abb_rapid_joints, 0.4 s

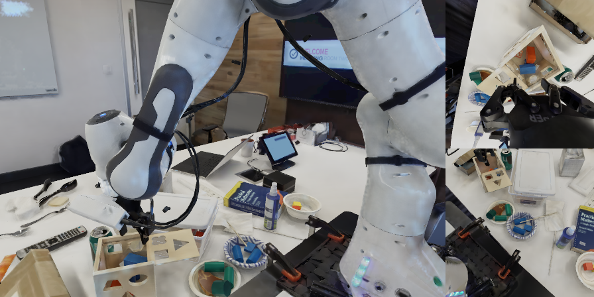R joints 54 36 -17 -119 -3 153 107, 483 314 171, 10 -16 -98, 91 40 3, 67. Camera -105 556 632, 69 -65 -33, -68 -74 3
MoveAbsJ [53.6,36.2,-17.4,-119.4,-2.6,152.6,107.3], vmax, fine, tool0;
g_MoveTo 67.3;

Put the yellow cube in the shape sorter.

MoveAbsJ [46.5,28.3,-15.5,-132.4,-1.7,160.0,97.6], vmax, fine, tool0;
g_MoveTo 67.6;
